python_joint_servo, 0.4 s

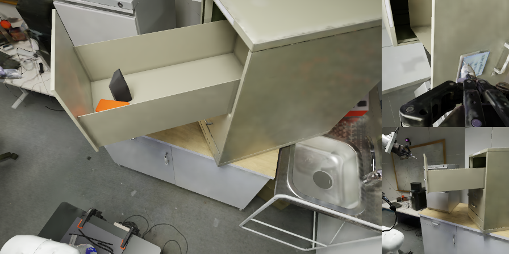R joints 11 -42 18 -101 -37 100 -34, 356 83 729, 78 -42 -47, -35 32 -88, 0. Camera 149 -455 1115, 52 21 -83, 40 -92 2
arm.servo_j([0.199, -0.736, 0.309, -1.765, -0.649, 1.737, -0.600])
arm.gripper.move(0.000)

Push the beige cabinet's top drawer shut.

arm.servo_j([0.191, -0.822, 0.309, -1.963, -0.726, 1.797, -0.587])
